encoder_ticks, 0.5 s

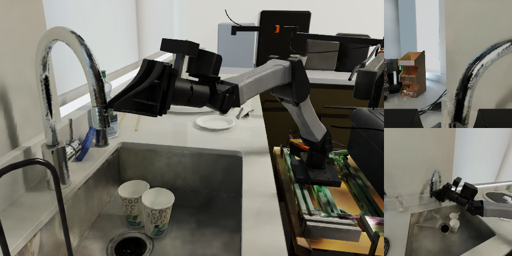R joints 44 133 121 28 -4 2, 493 492 246, 64 72 27, 75 -67 -1, 21. Camera 280 972 403, 15 -92 -36, -99 -16 1
2546,3558,3421,2364,2001,2070,21

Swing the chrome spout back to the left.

2554,3663,3597,2291,2069,2043,21
